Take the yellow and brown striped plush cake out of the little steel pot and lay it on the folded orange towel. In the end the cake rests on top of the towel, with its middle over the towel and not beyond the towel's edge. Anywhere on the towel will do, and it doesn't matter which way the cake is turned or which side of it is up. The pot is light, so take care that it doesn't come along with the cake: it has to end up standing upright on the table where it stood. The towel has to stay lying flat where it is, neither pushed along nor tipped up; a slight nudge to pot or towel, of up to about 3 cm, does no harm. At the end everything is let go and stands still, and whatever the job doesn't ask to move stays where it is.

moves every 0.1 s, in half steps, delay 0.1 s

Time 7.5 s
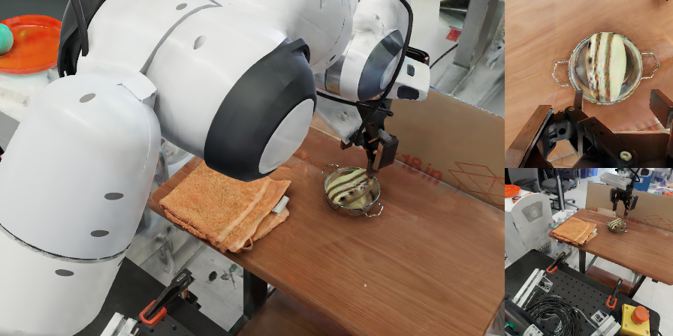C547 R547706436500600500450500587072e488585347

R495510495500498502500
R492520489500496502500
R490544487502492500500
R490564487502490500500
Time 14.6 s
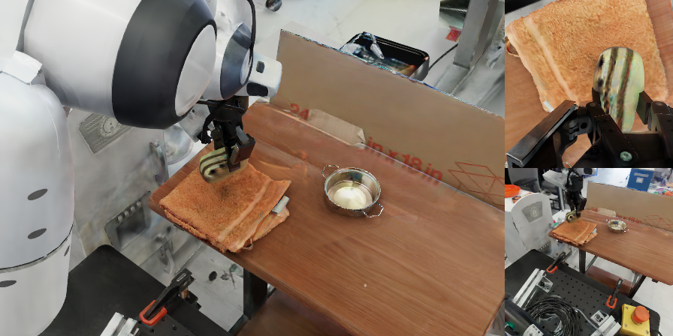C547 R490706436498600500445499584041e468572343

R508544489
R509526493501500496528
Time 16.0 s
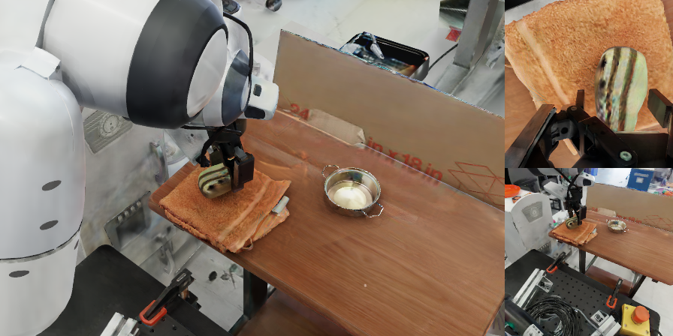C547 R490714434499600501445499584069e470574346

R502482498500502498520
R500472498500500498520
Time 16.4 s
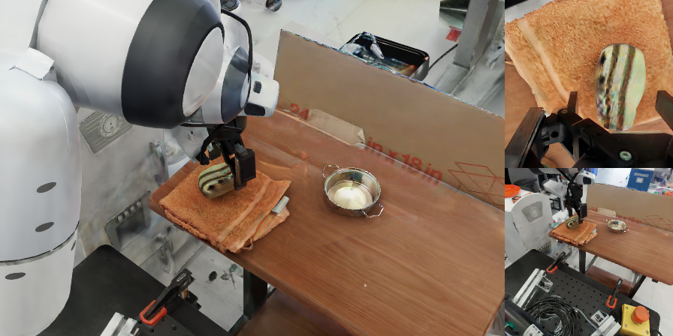C547 R491712434500600502445499584085e469573345

R495396493
R489384494
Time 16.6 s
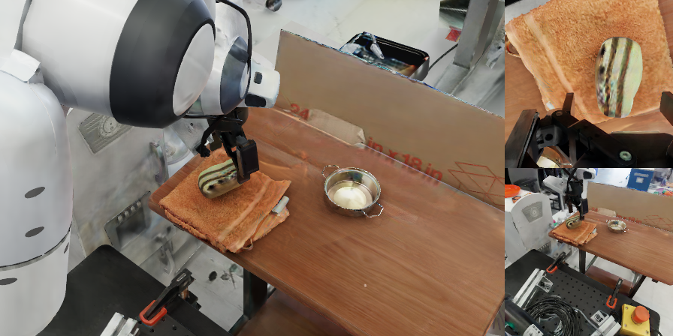C547 R492708435502600502446499584088e467572343

R487402492497498507500
R487424492497496507500
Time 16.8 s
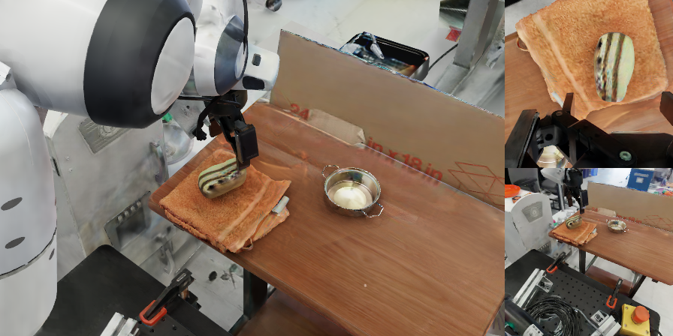C547 R492698435503600502447500585088e464568338

R489460494495496509500
R489486496495496509500
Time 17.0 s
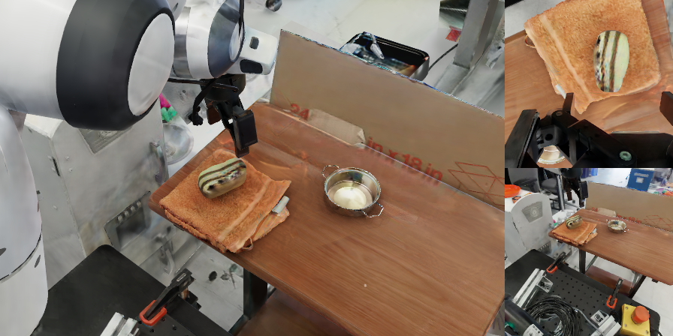C547 R491692434504600502447500585088e461566335

R490500498496496511500
R490504500496496511500
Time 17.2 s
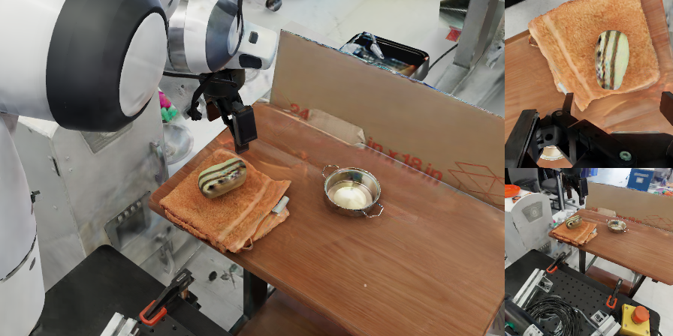C547 R491690434504600502447501585088e460565334

R490504500498496510500
R490504500498494510500
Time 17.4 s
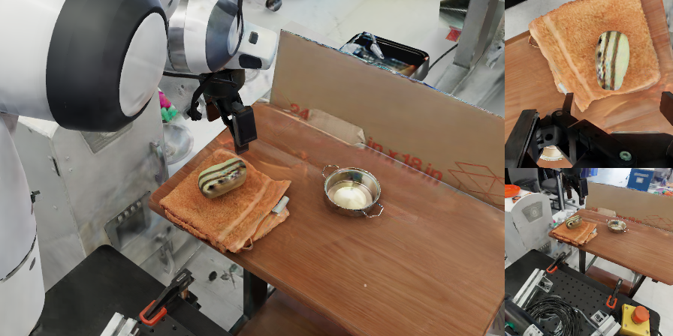C547 R491690434504600502447501585088e460565334

R494504503497496509500
R497502505499496506500
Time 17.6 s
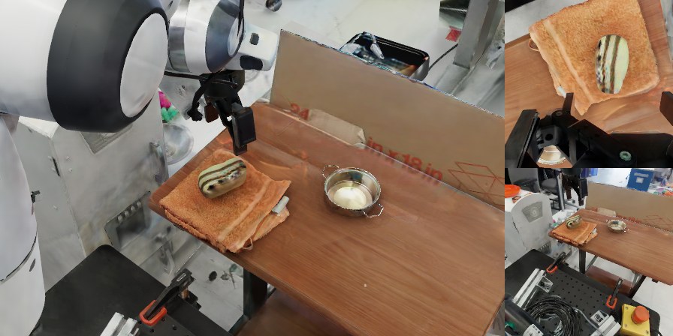C547 R491691433502600501447500585088e460565334

R499502506
R499502508
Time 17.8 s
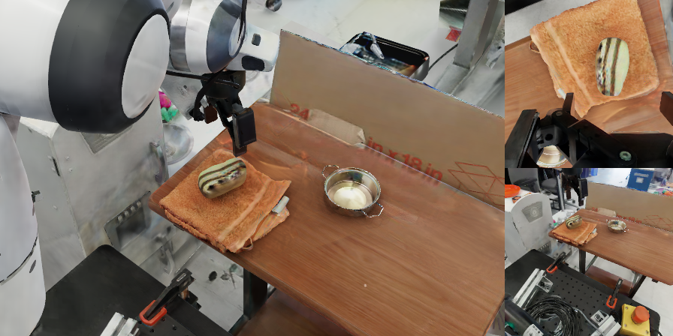C547 R490691433500600501446500584088e461565334

R501502506
R501502504
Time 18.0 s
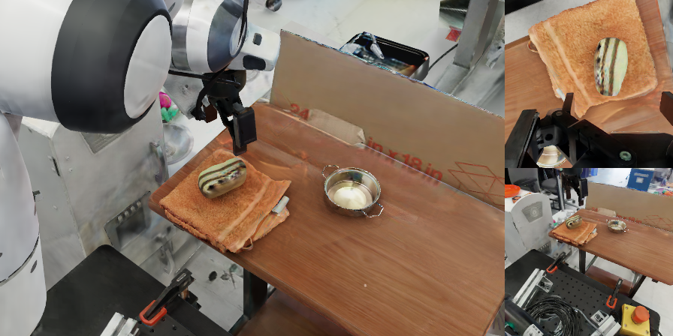C547 R490691433500600501445499584088e461565334

hold
hold
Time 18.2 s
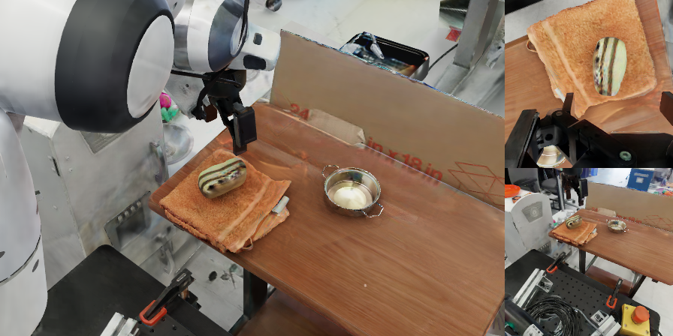C547 R490691434499600501445499584088e461566335

hold
hold
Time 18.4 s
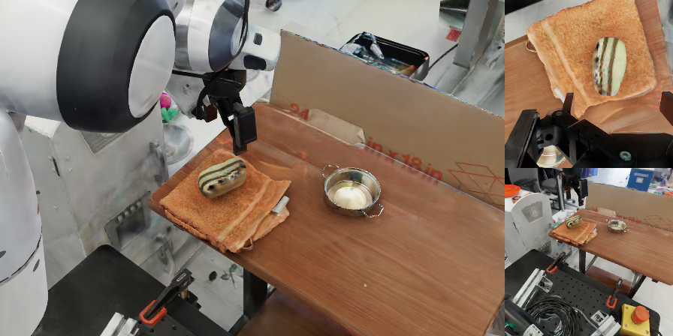C547 R490691434499600501445499584088e461566335

hold
hold
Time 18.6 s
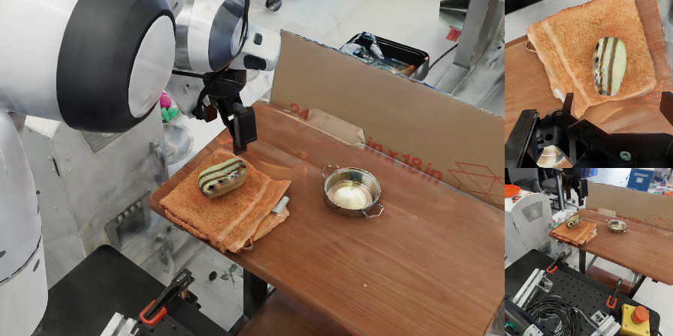C547 R490691434499600501445499584088e461566335

hold
hold
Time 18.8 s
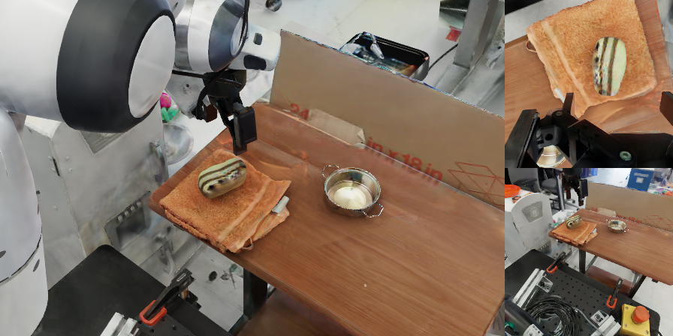C547 R490691434499600501445499584088e461566335

hold
hold
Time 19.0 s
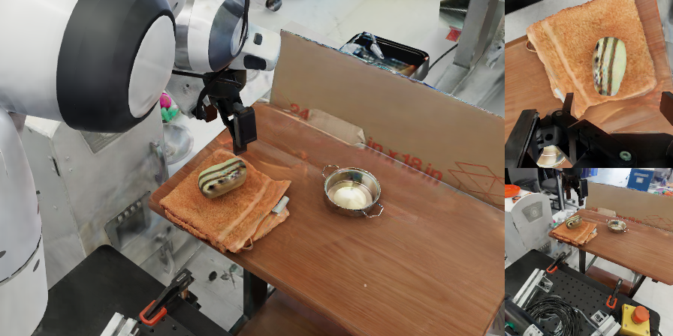C547 R490691434499600501445499584088e461566335

hold
hold
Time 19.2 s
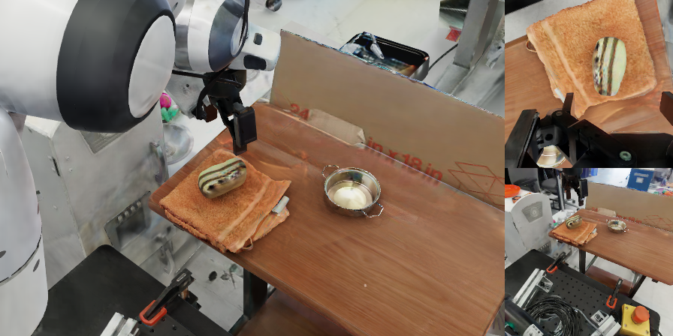C547 R490691434499600501445499584088e461566335

hold
hold
